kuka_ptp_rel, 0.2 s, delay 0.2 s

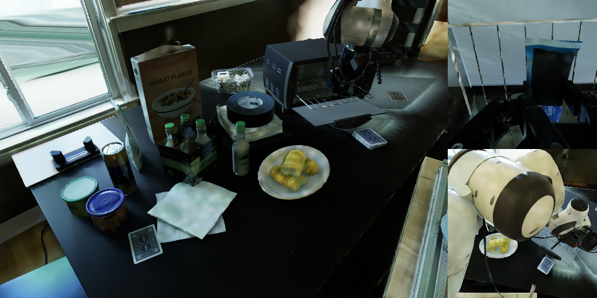R joints -37 37 -11 -115 24 163 -27, 427 -492 97, 17 -15 -97, 62 78 -1, 40. Camera 177 511 545, 51 -62 -59, -80 -60 -4

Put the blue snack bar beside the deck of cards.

PTP_REL {A1 1.07, A2 -5.73, A3 -0.25, A4 -7.69, A5 0.20, A6 2.16, A7 -0.22}
GRIP(0.0)
